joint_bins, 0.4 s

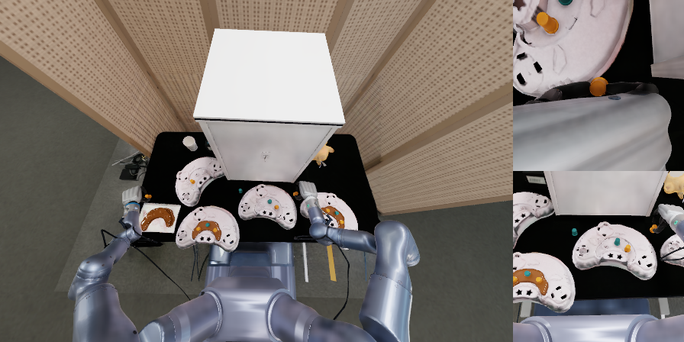R joints 49 -82 8 -95 -15 59 -39, 421 -257 77, -6 36 -93, 98 -14 -12, 17, tips 6 102 105, -7 121 136, -14 88 86, -30 82 72, -47 87 67. L joints -25 -94 -6 -31 44 32 1, 414 594 17, 11 -13 -98, 78 63 0, 33, tips -14 105 115, -4 132 140, 8 84 88, 24 83 75, 41 91 65. Camera 222 -24 901, 37 -1 -93, 0 -100 2

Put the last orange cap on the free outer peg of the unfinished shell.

138 126 122 107 112 132 117 0 128 128 128 128 128 128 128 128 128 128 128 128 128 128 128 128 128 128 128 128 128 128 107 128 128 128 128 128 128 128 128 128 128 128 128 128 128 128
